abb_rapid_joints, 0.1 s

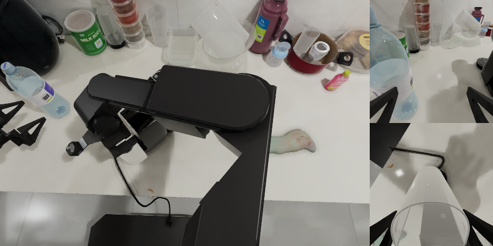R joints -97 10 106 -84 -77 57 64, 400 12 204, 0 0 -100, 76 65 0, 88. L joints 10 -35 8 96 47 -34 -34, 481 301 193, 82 -53 -21, -54 -84 0, 98. Camera 212 -191 761, 39 3 -92, 3 -100 -2
T_ROB_R: MoveAbsJ [-97.4,10.5,106.1,-84.2,-76.9,56.9,63.9], vmax, fine, tool0;
T_ROB_R: g_MoveTo 87.9;
T_ROB_L: MoveAbsJ [9.5,-34.9,7.9,95.6,47.5,-33.8,-34.5], vmax, fine, tool0;
T_ROB_L: g_MoveTo 98.5;

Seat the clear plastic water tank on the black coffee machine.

T_ROB_R: MoveAbsJ [-96.4,8.5,105.9,-80.3,-75.8,59.4,63.0], vmax, fine, tool0;
T_ROB_R: g_MoveTo 46.9;
T_ROB_L: g_MoveTo 100.0;
